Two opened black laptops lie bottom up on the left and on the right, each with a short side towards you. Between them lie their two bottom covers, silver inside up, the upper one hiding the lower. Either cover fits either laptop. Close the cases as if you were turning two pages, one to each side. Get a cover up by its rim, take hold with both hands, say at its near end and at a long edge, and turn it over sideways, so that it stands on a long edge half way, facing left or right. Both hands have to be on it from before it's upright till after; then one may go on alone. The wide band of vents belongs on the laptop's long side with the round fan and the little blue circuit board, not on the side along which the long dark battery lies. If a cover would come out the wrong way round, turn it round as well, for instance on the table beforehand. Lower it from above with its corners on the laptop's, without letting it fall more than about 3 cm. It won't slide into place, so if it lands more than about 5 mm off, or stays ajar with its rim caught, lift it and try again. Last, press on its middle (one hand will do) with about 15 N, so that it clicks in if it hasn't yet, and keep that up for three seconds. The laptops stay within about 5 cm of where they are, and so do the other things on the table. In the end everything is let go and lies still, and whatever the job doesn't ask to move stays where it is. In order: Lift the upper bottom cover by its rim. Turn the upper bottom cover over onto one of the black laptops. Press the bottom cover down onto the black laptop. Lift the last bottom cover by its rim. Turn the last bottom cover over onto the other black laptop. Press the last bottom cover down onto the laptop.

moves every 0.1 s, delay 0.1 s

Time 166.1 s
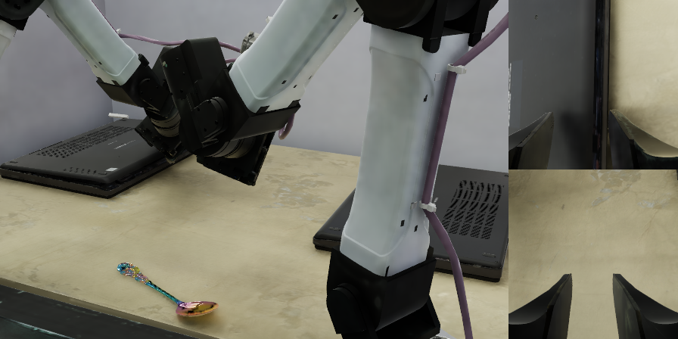C520 R497576464527532591589527464032 L458597551503551586577554465041

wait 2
L499496497492497498494
L499491494484495495494
L498485493478493491487
L498477496476492488491
L487479501475491487487
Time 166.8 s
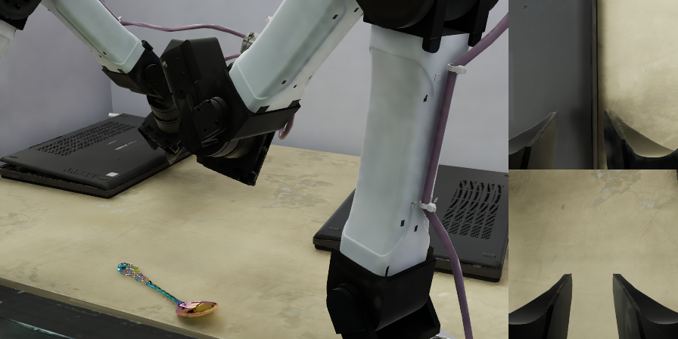C520 R497576464527532591589527464032 L459596549503562579579547460031

L477486505474491488493
L467496509473491489489
L462503511473492489493
L461510513473492490489
L461520513473493490493
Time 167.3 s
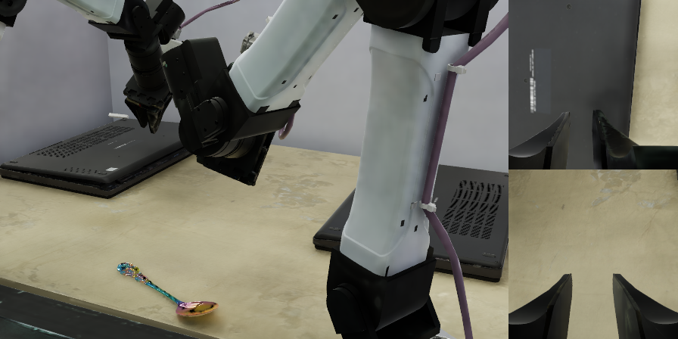C520 R497576464527532591589528464032 L450586556507577563590523463015

L473525505477495494500
L475524506479496494500
L476519511481496493500
L485513511486497494500
L483516512489497495492
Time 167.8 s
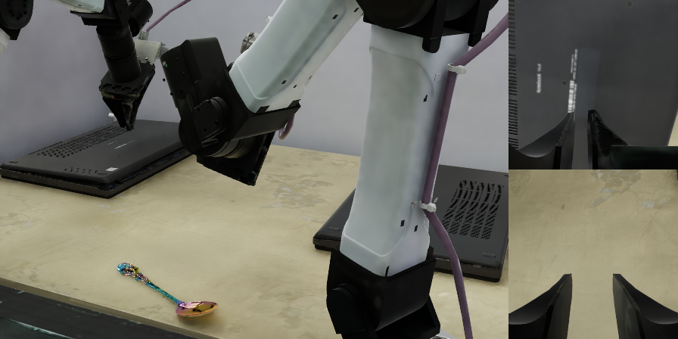C520 R497576464527532591589527464032 L439588564510588547594507467009

L481521509490497496492
L486525509491498497500
L490528508493499497500
L491532501493499499500
L493531499493500500500
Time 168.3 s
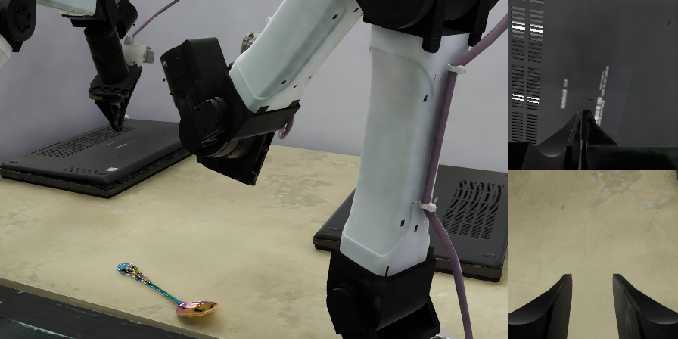C520 R497576464527532591589527464032 L433591568512590542596501471000

L494529498494500500500
L494532497494500501500
L494533496493500501500
L494532497494500501500
L494531498494500501500
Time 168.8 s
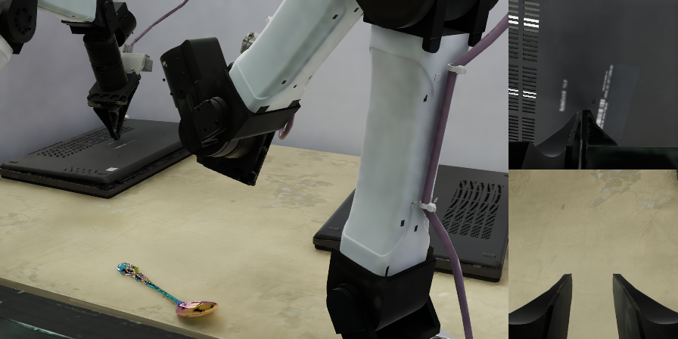C520 R497576464527532591589527464032 L432595567512591539596500471000

L494530498494500501500
L493530498494500501500
L494529498494500501500
L494526498495500501500
L494525498495500501500
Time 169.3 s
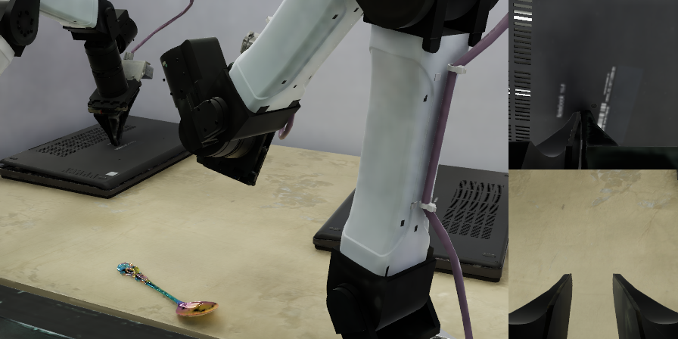C520 R497576464527532591589527464032 L432598566511592537596500471000

L493524498495500501500
L493524498495499501500
L493524498495499501500
L494524498495500501500
L494524498495500501500
L495522498496500501500
L496519498496500501500
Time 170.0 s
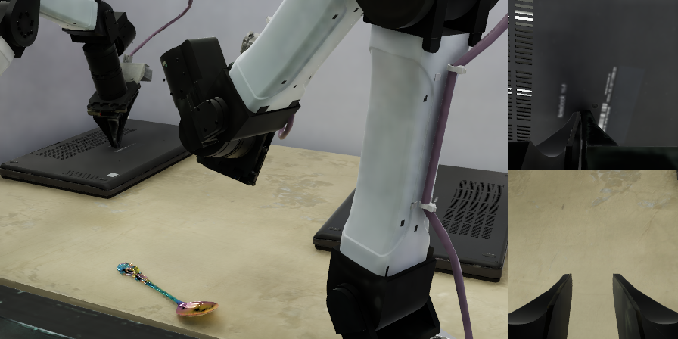C520 R497576464527532591589527464032 L432599566513592536596498471000

L496519498496500502500
L496519498497500502500
L496519498497500502500
L496524495495500503500
L495530493494500503500
L495533491493500503500
L495536490492500503500
L495539489492500504500
L495541488491500504500
L495544486490500504500
L495547485490500504500
L495548485489500504500
L495547485489500504500
L495547485489500504500
L495547485489500504500
L495547485489500504500
L495547485489500504500
L495547485489500504500
L495547485489500504500
L495547485489500504500
L495547485489500504500
L495547485489500504500
L495547485489500504500
L495547485489500504500
L495547485489500504500
L495547485489500504500
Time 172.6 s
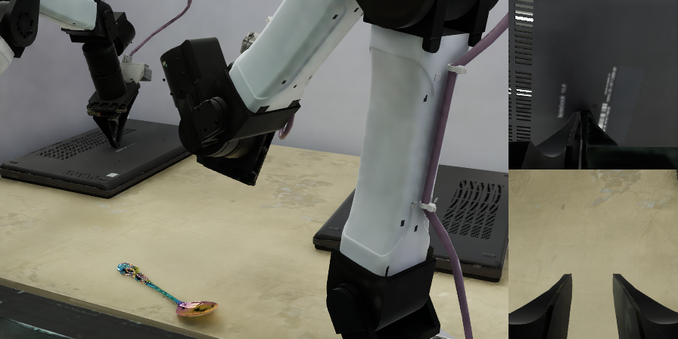C520 R497576464527532591589527464032 L432599566513592536596498471000

L495547485489500504500
L495547485489500504500
L495547485489500504500
L495547485489500504500
L495547485489500504500
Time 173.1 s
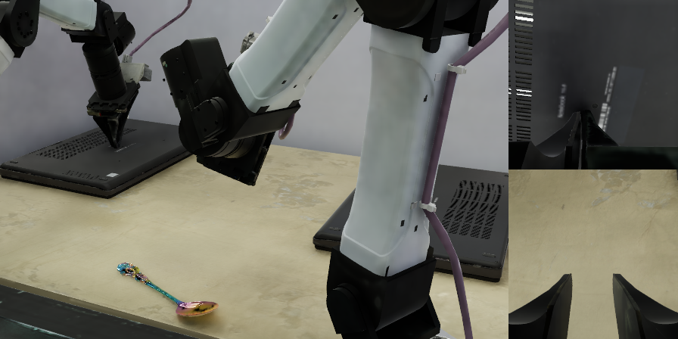C520 R497576464527532591589527464032 L432599566513592536596498471000

L495547485489500504500
L495547485489500504500
L495547485489500504500
L495547485489500504500
L495548485489500504500
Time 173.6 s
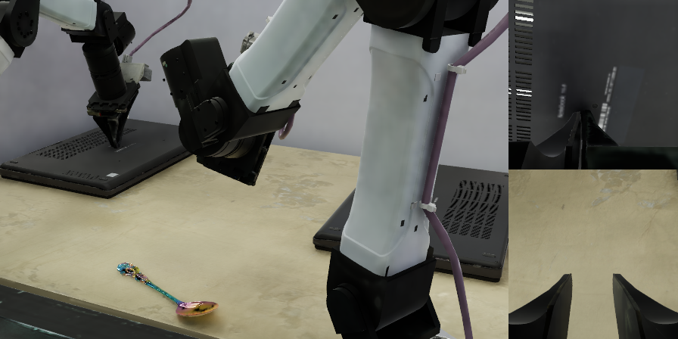C520 R497576464527532591589527464032 L432599566513592536596498471000

L495547485489500504500
L495547485489500504500
L495547485489500504500
L495547485489500504500
L495547485489500504500
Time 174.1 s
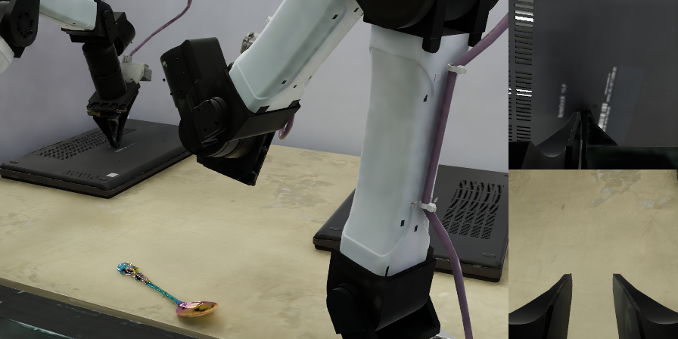C520 R497576464527532591589527464032 L432599566513592536596498471000

L495547485489500504500
L495548485489500504500
L495547485489500504500
L495547485489500504500
L495547485489500504500
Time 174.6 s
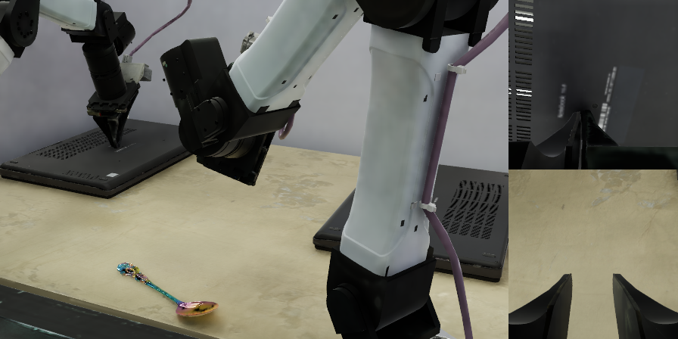C520 R497576464527532591589527464032 L432599566513592536596498471000

L495547485489500504500
L495547485489500504500
L495547485489500504500
L495547485489500504500
L496527489493500503500
L498507493496500502500
L499489492498499501500
L501472491500499500500
L503462477501499500514
L504451463501498500512
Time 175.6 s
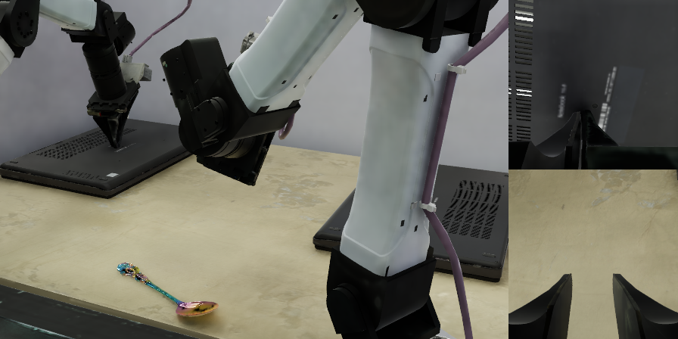C520 R497576464527532591589527464032 L432599566513592536596498471000

L504447452502498500523
L508442452504498500512
L511444456506499499509
L511450457506499499513
L508458456505498500513
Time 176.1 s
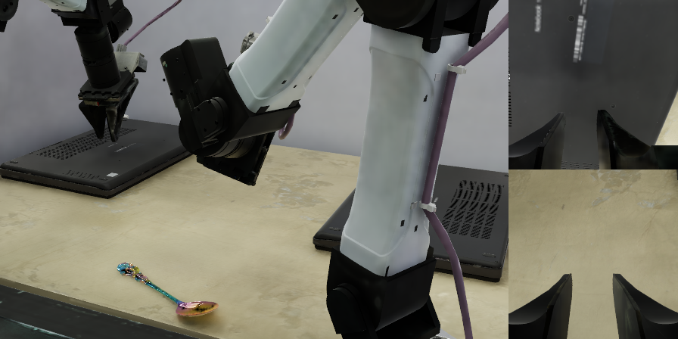C520 R497576464527532591589527464032 L432589549512594532596498472025

L506461457505498500509
L506460457505498500513
L506459458505498499513
L505461460505498500509
L503467468504498500500
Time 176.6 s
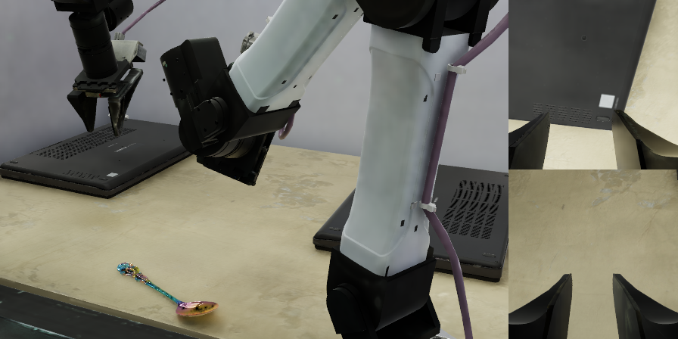C520 R497576464527532591589527464032 L435582533512594533596498472047

L502471471504498500513
L501475475504499500513
L501476475503499500509
L502475478504500500500
L502475481504500500500
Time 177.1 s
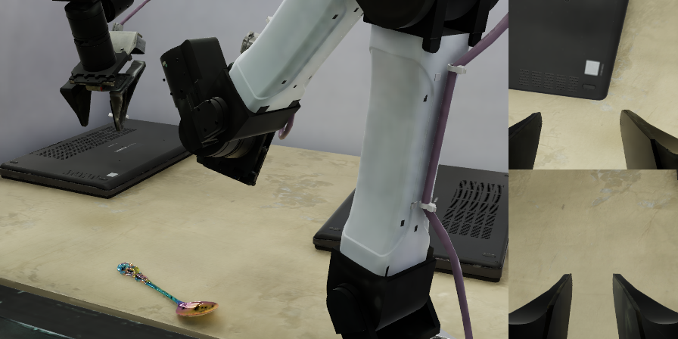C520 R497576464527532591589527464032 L436577525512593534596498471060

L500477483504499500500
L500479484504499500500
L500479484504499500500
L500479484504500500500
L500479485504500500500
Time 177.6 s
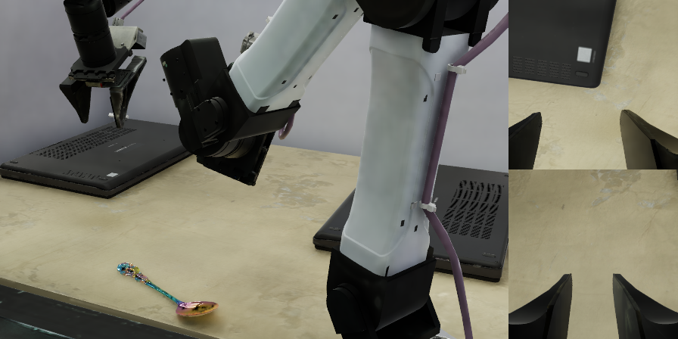C520 R497576464527532591589527464032 L437575521512593535596499471060

L499481488503500500500
L498483491503499500500
L498484492503499500500
L498484493503499500500
L498484493503499500500
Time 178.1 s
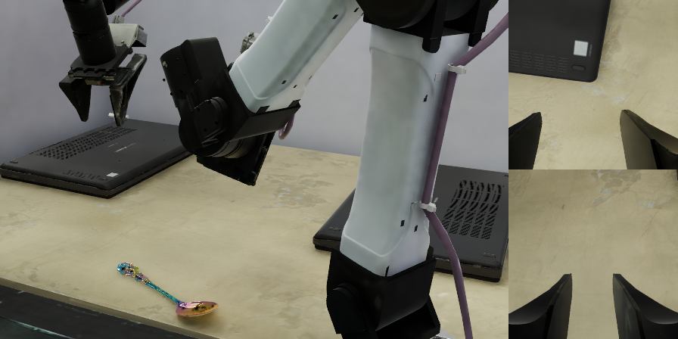C520 R497576464527532591589527464032 L437574519512593535596499471060

L498485494503499499500
L499489496
L499495499
hold
L500503501
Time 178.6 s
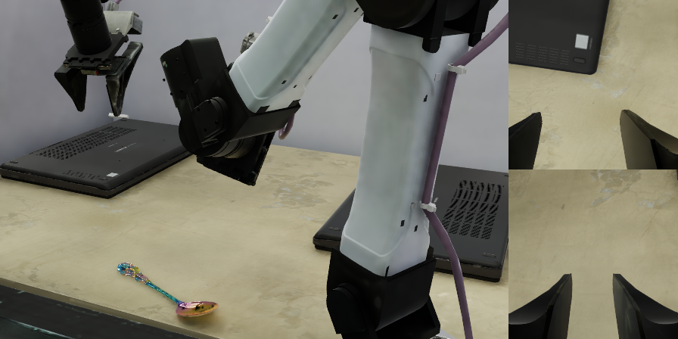C520 R497576464527532591589527464032 L437569518513591539596499472060

L501503501
L501503501
L501503501
L501503501
L501503501
L501503501
L501503501
L501503501
L501502501
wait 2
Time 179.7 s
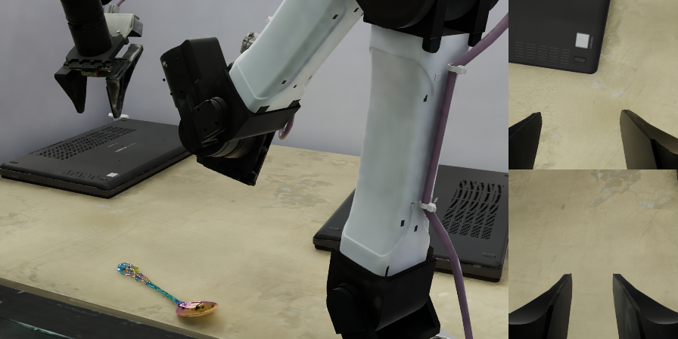C520 R497576464527532591589527464032 L437570518512592538596499472060

hold
hold
hold
hold
hold
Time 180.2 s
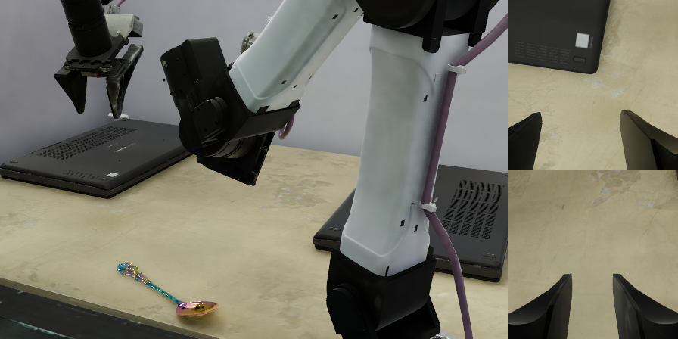C520 R497576464527532591589527464032 L437570518512592538596499472060

hold
hold
hold
hold
hold
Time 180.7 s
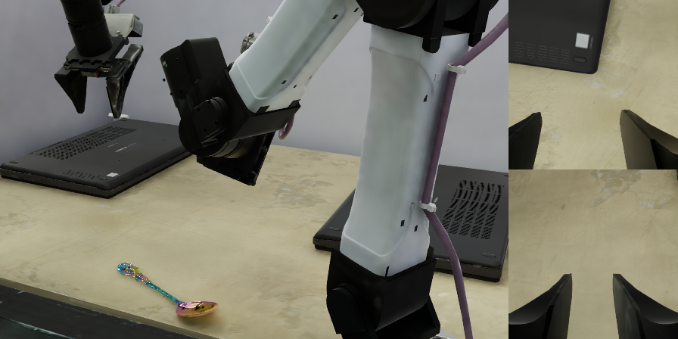C520 R497576464527532591589527464032 L437570518512592538596499472060

hold
hold
hold
hold
hold
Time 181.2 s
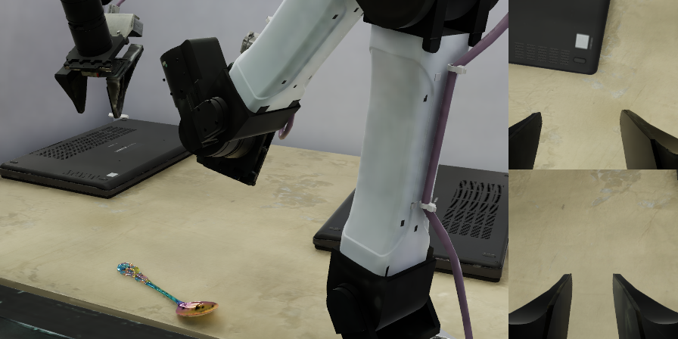C520 R497576464527532591589527464032 L437570518512592538596499472060

done
